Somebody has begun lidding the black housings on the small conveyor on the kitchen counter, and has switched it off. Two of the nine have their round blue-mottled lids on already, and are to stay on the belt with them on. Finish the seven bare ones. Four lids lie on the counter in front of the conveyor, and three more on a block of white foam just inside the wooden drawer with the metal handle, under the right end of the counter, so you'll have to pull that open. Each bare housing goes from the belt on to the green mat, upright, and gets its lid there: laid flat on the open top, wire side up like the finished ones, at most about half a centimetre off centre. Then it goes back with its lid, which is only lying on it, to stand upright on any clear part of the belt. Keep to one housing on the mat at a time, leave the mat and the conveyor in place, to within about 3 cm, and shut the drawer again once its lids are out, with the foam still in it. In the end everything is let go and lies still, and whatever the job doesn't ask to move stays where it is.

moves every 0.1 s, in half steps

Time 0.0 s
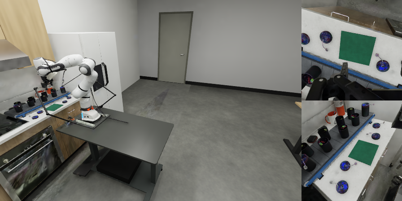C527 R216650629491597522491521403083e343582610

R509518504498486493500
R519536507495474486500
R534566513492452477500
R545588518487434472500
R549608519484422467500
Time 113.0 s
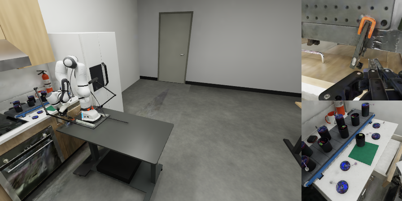C527 R248736616513594531469534411000e295574626

R447532513510504517500
R443520512509502519500
R444514510507502520500
R446514510507502520500
R445514512505502522500
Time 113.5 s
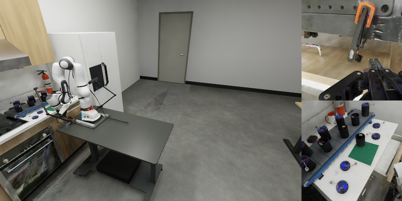C527 R243739618505593536466536413000e289576620

R445514512505502522500
R440516515506502524500
R435518518509502529500
R424524521510502534500
R415526525511502538500
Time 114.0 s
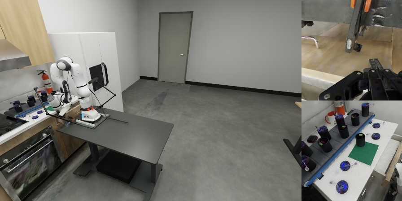C527 R237741621492591540461534415000e284578616

R400528527514502541500
R388530531515500543500
R385530529515500545500e422550419
R385532529515500545500e424554420
R389530529515500543500
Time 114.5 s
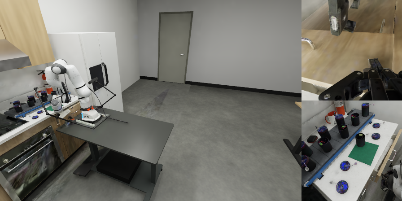C527 R224745626470583548452531418000e275583606

R396528526515500539500
R408526521512500534500
R418524520511498530500
R430520515508498525500
R439516513505498520500e461532483
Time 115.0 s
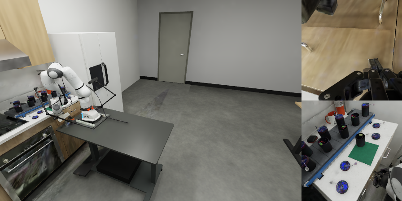C527 R214748629458573554447529420000e268589598

R450512508502496515500e469522494
R461508506501496511500
R465504505500498508500
R470502504498498506500
R470502504498498506500
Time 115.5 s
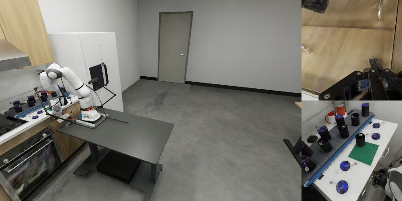C527 R212749630455571555446528420000e266591597

R470502504498498506500
R472502503
R477502502
R486502498
R492502498
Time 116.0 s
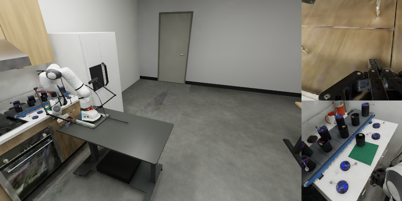C527 R209749630454570554446526420000e265592597

R492500498
R494498500
R494498500
R494498500
R494498500
R494498500
R494498500
R494498500
R494498500
R513486489
R535474478499502498500
R557440474494506492500
R580408471489510487500
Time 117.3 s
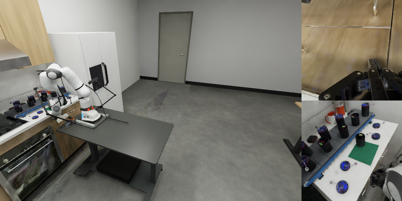C527 R209747628454570554445526420000e268589600

R588384488485512479500
R590372505479512476500
R582376520474514474500
R578386527469514475500
R558396540466512479514
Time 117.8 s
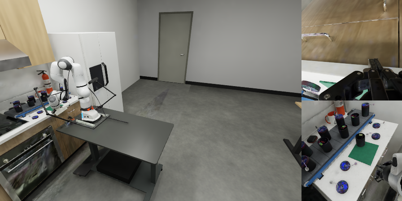C527 R216728632468579552441526424001e289576622

R542404546464512480500
R527416563459512483520e674504631
R514424574455512484511e656516607
R513448582451508483527
R507464583448504484521
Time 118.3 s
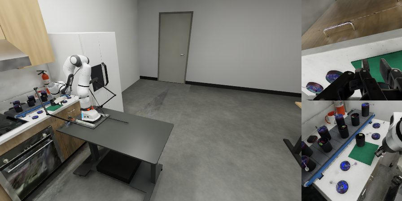C527 R216712653482591538434517427026e313575642

R497478588448502486539
R486488591449500489531
R474496599452498487540
R463500602454496486534
R457508586461496482527
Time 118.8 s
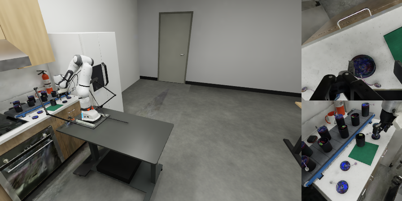C527 R214708680491599511431502427070e316578652

R457514569472494480518e386500507
R464522536482494483509e394498495
R472530511490494485500
R486526490492494490500
R496522476494496492500
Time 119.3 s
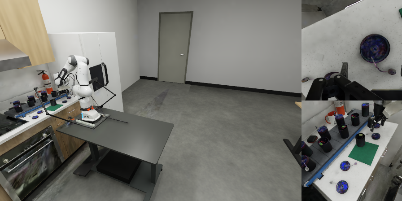C527 R208710691498600505432502427083e302579654

R502518469491496496500
R504518468491496496500
R505518466488496497500
R505518464488496497500
R504514470490498497500
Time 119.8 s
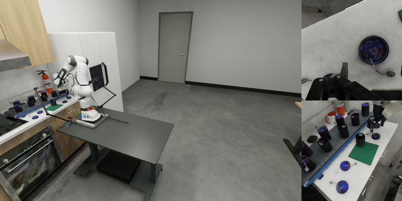C527 R208711690500600503433502426083e301579654

R504512476494498498500
R504510485
R504506493
R502504499
hold
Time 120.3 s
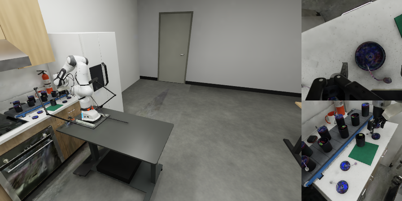C527 R209712687501600501433501425083e300579654

hold
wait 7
R498526499
R499552498
R501564496
R499566496
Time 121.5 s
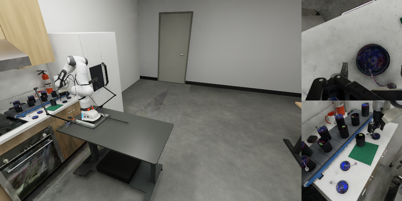C527 R209718687501600501434501425083e298581657

R497550495
R494536498
R493520502
R493510504
R492502506
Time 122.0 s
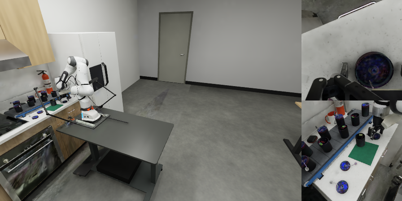C527 R209724686500600499434499425083e297583662

R492500508
R494500509504502501460
R494500509504504501460
R494500509502502501460
R495500505500502500460
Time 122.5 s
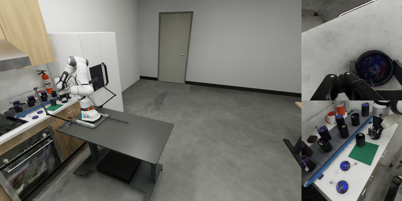C527 R209724687500600500433500426061e297584662

R495500503500500500460
R498500501500500500460
R494474498498498499460
R490450497498496499460
R471412492495488497490
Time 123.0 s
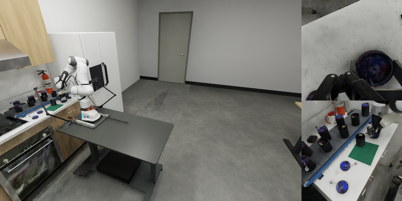C527 R206721687498600500434499425060e297583662

R461386490491480494490
R461380490494476492490
R464386488494474492490
R471412476496474491490e504490478
R476434465498474491490
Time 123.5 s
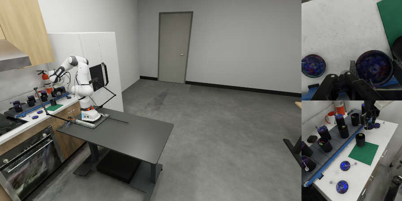C527 R196703686500600498443498418060e299582659

R473472429500472494490
R467502398501468496490
R463514391501470498490
R462518401502472499490
R470522434504480501490
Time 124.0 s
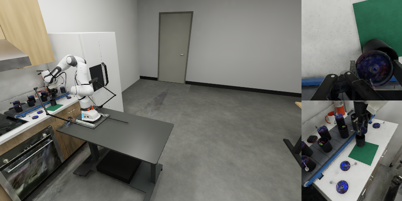C527 R187700669501600500458500409060e294582658

R475526462501486502490
R486520484499492502490
R493514494
R497506497
R497502497
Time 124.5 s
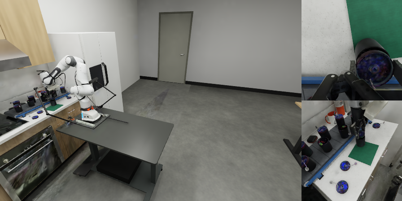C527 R185703666500600500462500408060e292583659

R497500495
R500500494
R499500496
hold
hold
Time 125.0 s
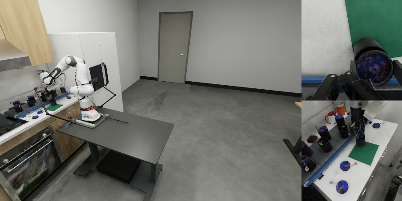C527 R184703666500600500462500407060e291583659

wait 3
R506508500
R511514499
R511514499
R508512500
R506508502
R506506502
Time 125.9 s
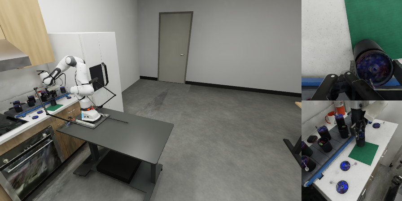C527 R185704665500600500462500407060e291583659

R504506501
R504506501
R504504501
R504504501
hold
hold
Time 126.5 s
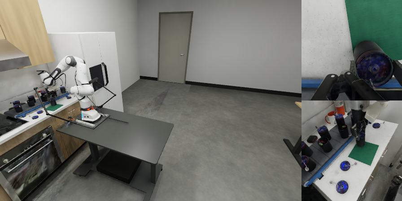C527 R186705665500600500463500407060e291583659

hold
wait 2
R500498500502500501516
R500498500502500501516
R498506501507500512516
R495512503512502524511
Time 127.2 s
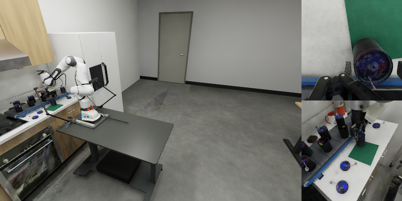C527 R184705665496600501464499407075e292582658

R498520506517502536500
R505524505520504541500
R509524504520506541500
R509522504521506539500
R509518506518506532500
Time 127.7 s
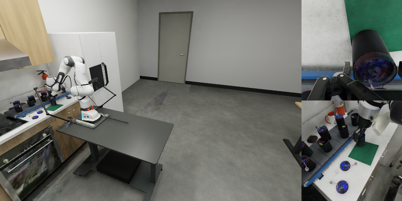C527 R182709666469594511465499406076e292579650

R505512505516506525500
R501502502509506515500
R498496501504506509500
R497492503501506504500
R499494504501506502500
